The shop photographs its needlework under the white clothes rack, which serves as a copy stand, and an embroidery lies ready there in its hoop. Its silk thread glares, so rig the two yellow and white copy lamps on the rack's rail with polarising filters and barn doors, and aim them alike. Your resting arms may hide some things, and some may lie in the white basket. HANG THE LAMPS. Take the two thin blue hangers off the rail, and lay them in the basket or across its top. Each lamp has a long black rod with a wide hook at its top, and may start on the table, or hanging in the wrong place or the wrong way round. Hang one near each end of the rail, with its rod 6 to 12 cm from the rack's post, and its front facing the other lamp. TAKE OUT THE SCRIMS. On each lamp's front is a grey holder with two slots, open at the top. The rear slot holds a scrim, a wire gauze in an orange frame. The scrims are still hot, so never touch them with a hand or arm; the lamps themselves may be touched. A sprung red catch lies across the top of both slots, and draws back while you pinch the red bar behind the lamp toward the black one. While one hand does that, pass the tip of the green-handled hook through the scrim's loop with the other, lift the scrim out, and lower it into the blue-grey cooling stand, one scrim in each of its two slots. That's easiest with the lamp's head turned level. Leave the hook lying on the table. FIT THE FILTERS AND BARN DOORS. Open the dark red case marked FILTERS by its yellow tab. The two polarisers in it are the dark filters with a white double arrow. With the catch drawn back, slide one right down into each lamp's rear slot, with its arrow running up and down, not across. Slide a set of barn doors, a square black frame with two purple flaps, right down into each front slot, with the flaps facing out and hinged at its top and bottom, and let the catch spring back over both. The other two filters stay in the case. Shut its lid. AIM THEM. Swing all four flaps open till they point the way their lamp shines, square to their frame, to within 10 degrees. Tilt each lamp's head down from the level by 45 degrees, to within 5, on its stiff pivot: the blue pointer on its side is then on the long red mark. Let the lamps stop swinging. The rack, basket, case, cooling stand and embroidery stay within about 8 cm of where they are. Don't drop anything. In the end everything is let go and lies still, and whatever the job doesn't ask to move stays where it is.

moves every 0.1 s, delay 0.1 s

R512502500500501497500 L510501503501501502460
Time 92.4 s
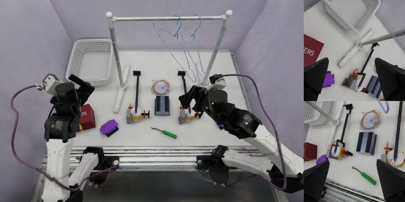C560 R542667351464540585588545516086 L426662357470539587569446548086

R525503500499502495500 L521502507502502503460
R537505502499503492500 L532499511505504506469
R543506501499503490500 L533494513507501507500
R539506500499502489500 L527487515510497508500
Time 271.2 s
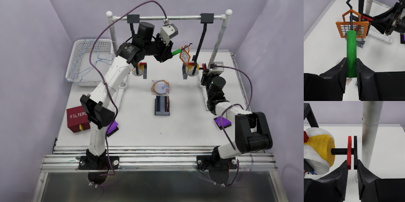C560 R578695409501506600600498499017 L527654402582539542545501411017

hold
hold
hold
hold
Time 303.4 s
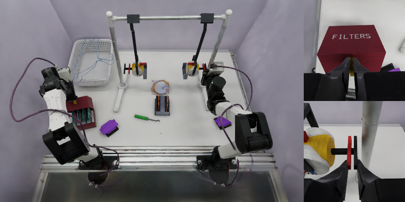C560 R578695409501506600600498499017 L400702376494587549598495521008

L488504515484495499500
L491505510486496499500
L491506513485496499500
L491506510488496500500
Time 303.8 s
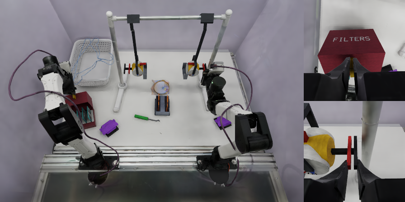C560 R578695409501506600600498499017 L397704383496592538597495523008

L492507507490497501500
L493507504491497501500
L493508503492497501500
L493508504493497501500
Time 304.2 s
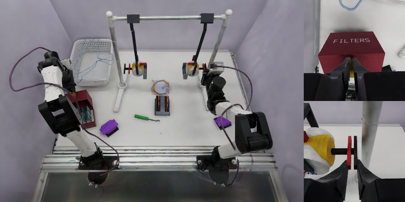C560 R578695409501506600600498499017 L396705386497595533597495524008

L493509503493497501500
L494509502493498501500
L494510503493498501500
L494509501493497502500
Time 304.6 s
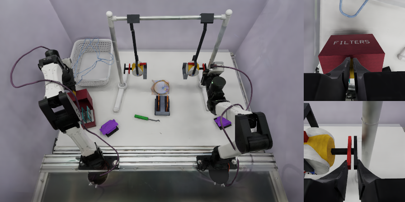C560 R578695409501506600600498499017 L396707389498595531597494524008

L495507498493497502500
L495506496494497502500
L496505494494498502500
L496505494494498502500
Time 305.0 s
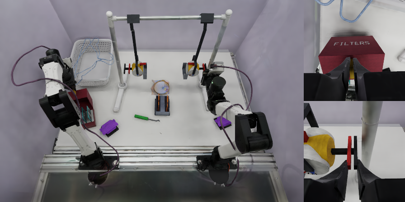C560 R578695409501506600600498499017 L395707390498595530597495524008

L496505494494498502500
L497505494495498501500
L497504494496498501500
L499503494496499500500
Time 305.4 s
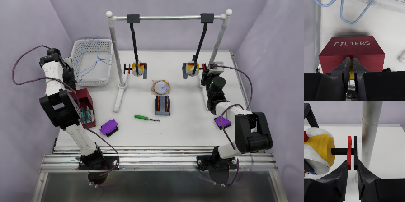C560 R578695409501506600600498499017 L395708390497596528597496524008

L500503494497499500500
L500503494497499500500
L501503494
L501503495
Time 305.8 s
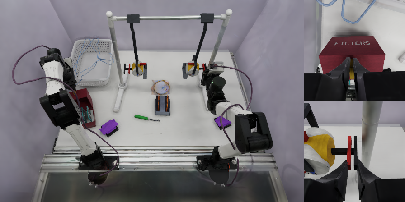C560 R578695409501506600600498499017 L395708390496596527597497525008

L501503495
L501503496
L501503497
L501502497
L501502497
L501502497
L501502497
L501501498
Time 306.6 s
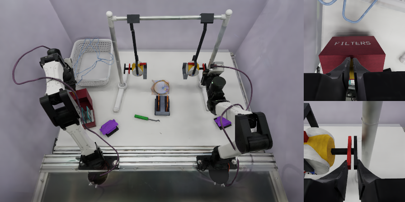C560 R578695409501506600600498499017 L395709389495596527597498526008

hold
hold
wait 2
L501499500500501499518
L501499500500501499518
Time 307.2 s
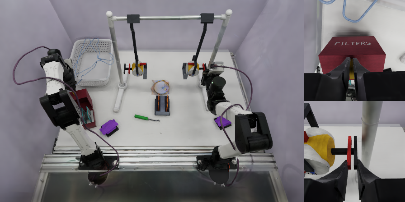C560 R578695409501506600600498499017 L395709388496597524597498526012

L500498503502500500513
L497496509504500501500
L497496510505500501500
L496496509505500501500
L496496509504500502500
L498484506505500502500
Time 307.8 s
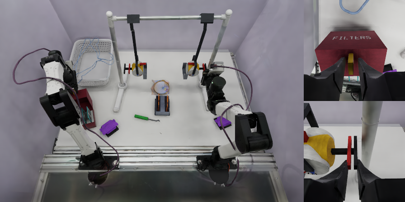C560 R578695409501506600600498499017 L396710386497597522597497526025

L499472502506500502500
L501458497505500502500
L504447491504500502500
L515454479506498503500
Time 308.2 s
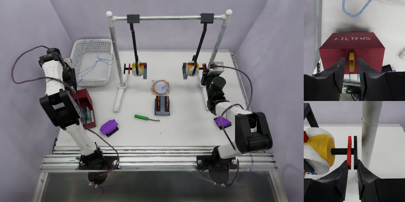C560 R578695409501506600600498499017 L395703388495596526597498526025

L527467467508496504500
L531480464507496503500
L532488469511494504500
L529496481515493505500
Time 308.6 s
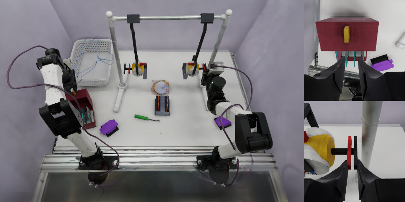C560 R578695409501506600600498499017 L403696377493595530596498527025

L529508481515492505500
L527507483515491505500
L522501491516491506500
L517498496515491505500
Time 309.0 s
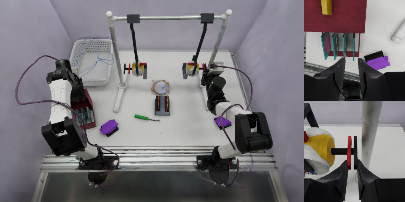C560 R578695409501506600600498499017 L413701367489592538595499531025

L513499498512492504500
L509499499510492503500
L507500500508493503500
L506499501507493502500
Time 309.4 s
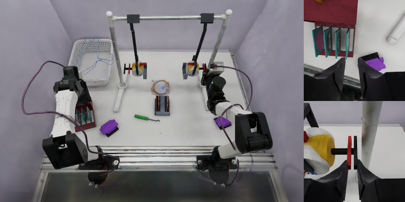C560 R578695409501506600600498499017 L417702365485589543594499535025

L506499501506494502500
L505500500505494501500
L505500499505495501500
L505500499505495501500
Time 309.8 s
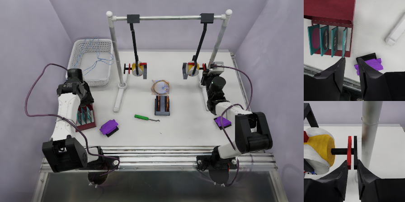C560 R578695409501506600600498499017 L419704364483588544592498538025

L504499500505496501500
L502497502505496501500
L500496503504497501500
L499496504504497501500
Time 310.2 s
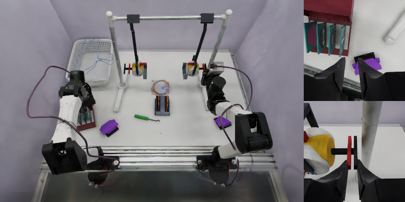C560 R578695409501506600600498499017 L421704363483588545592498540025

L499496503504498502500
L499496503504498502500
L499496503503498501500
L499497502
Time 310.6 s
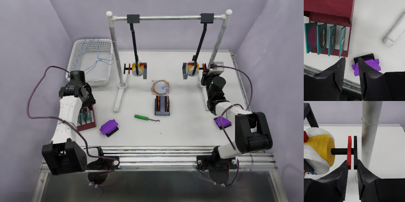C560 R578695409501506600600498499017 L421704364481587547591498541025

L499499501
hold
hold
hold
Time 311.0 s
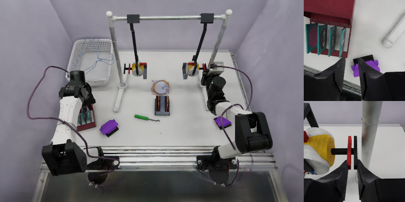C560 R578695409501506600600498499017 L420703364481586547591497542025

hold
L490500499498503499488
L480501498496506498488
L468500497495510498491
L460500497494513497500
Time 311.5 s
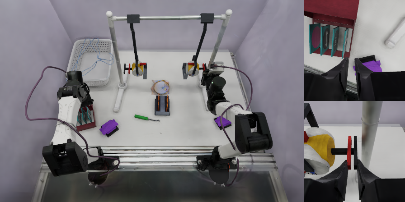C560 R578695409501506600600498499017 L415704363480587545590498543014

L466499499495516497500
L471502502496517497500
L478506503496518497500
L481507504497516497500
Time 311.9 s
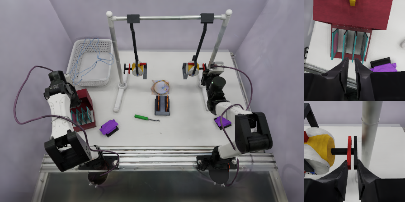C560 R578695409501506600600498499017 L403705362484589543593499537014

L482506505498514497500
L487503506500512498500
L494503508501510499500
L499505508502508499500
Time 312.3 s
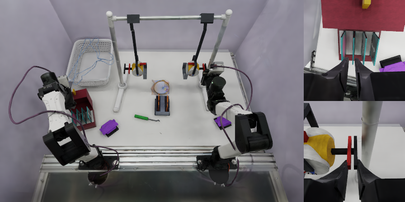C560 R578695409501506600600498499017 L398707362488591541595499530014

L502507508502506499500
L503510507501505498500
L505514505500505497500
L506514504499504497500
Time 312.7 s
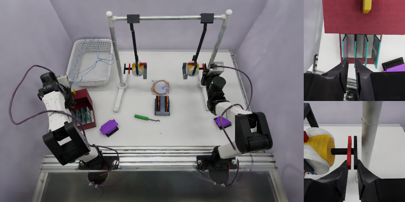C560 R578695409501506600600498499017 L397708363487590543596500529014

L506514504499504497500
L505511503499504497500
L504509503499504497500
L504508502499504497500
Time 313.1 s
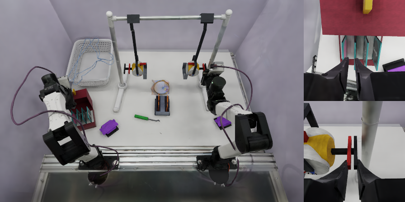C560 R578695409501506600600498499017 L397710363487590543596500529014

L505507502499504497500
L505508502499504497500
L505507502499504497500
L505507501499503497500
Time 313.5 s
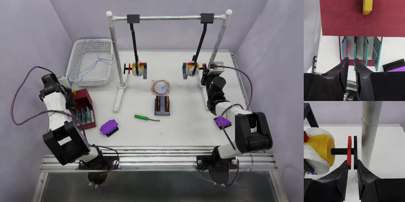C560 R578695409501506600600498499017 L397710363488590543596499528014

L504505501499503498500
L503502501
hold
hold
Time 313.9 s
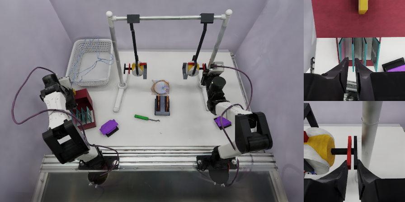C560 R578695409501506600600498499017 L398712364491590542597498526014

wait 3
L502506503
L505513506500499499500
L504519507
L501520505
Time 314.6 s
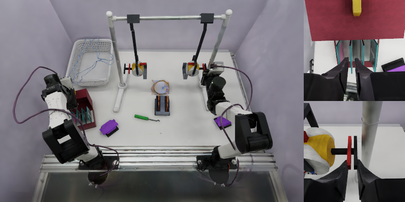C560 R578695409501506600600498499017 L400715365493590542597497523014

L498517505501497500500
L497510505502497500500
L496507504502497500500
L495507503502497500500
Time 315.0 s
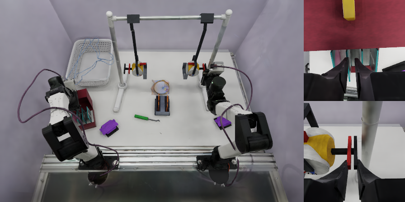C560 R578695409501506600600498499017 L400719366493591542597497522014

L495508502501497500500
L495510501
L494511500
L496511497499497500500
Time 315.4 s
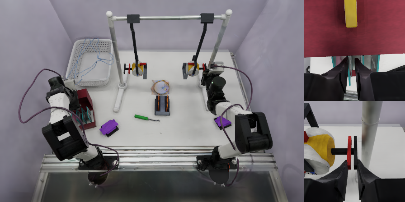C560 R578695409501506600600498499017 L399720368491589544597498522014

L497511495498497499500
L499511492497497498500
L500511490496497498500
L501511490495497497500
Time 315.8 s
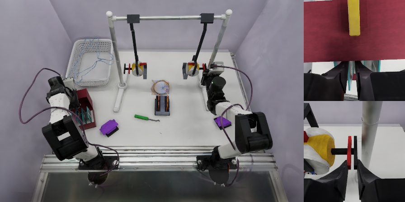C560 R578695409501506600600498499017 L398719369490588547597499522014

L501512489495497497500
L502511489495497497500
L502511489495498497486
L503511489495498497486
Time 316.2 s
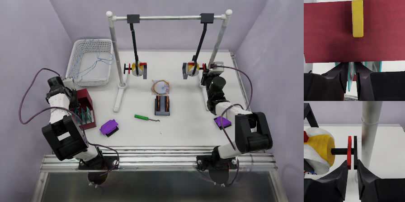C560 R578695409501506600600498499017 L397719369489587547597499523007

L504511489494498497493
L506511489494499497500
L506511488494499497500
L506511488494499497500
L506511488494499497500
